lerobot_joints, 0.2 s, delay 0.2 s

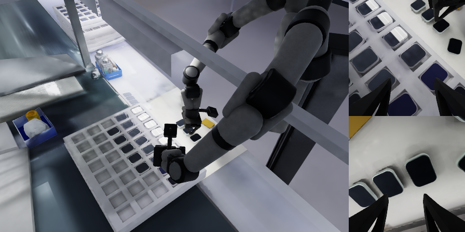R joints -50 10 -81 -86 -57 -39 -66, 313 96 36, 2 0 -100, -43 90 -1, 45. L joints -71 64 -113 -70 51 -39 -45, 335 303 120, 16 -70 -70, -98 -22 0, 55. Camera 170 806 846, 20 -67 -71, -96 -29 0
{"right_j1.pos": -49.8, "right_j2.pos": 10.0, "right_j3.pos": -80.9, "right_j4.pos": -85.7, "right_j5.pos": -56.8, "right_j6.pos": -38.9, "right_j7.pos": -66.1, "right_grip.pos": 50, "left_j1.pos": -70.6, "left_j2.pos": 64.0, "left_j3.pos": -112.6, "left_j4.pos": -69.9, "left_j5.pos": 51.3, "left_j6.pos": -39.1, "left_j7.pos": -44.6, "left_grip.pos": 61}

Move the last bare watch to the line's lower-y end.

{"right_j1.pos": -44.4, "right_j2.pos": 9.7, "right_j3.pos": -84.0, "right_j4.pos": -95.0, "right_j5.pos": -52.3, "right_j6.pos": -14.8, "right_j7.pos": -76.2, "right_grip.pos": 49, "left_j1.pos": -70.6, "left_j2.pos": 64.0, "left_j3.pos": -112.6, "left_j4.pos": -69.9, "left_j5.pos": 51.3, "left_j6.pos": -39.1, "left_j7.pos": -44.6, "left_grip.pos": 60}
